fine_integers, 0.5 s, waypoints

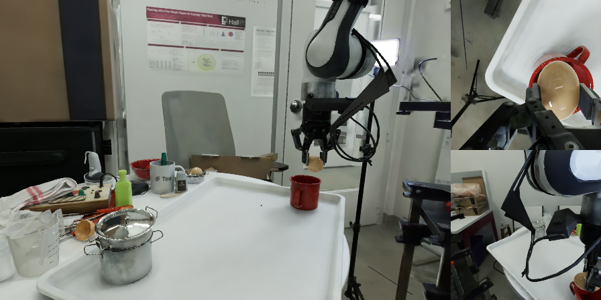R 404 -297 145, -3 3 -100, 88 47 -1, 43. Camera 345 485 323, 38 -90 -20, -92 -39 1
40424,-29734,14508,-15928,-26585,-237,4313

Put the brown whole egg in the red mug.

42731,-30860,14139,-15681,-27182,-61,289
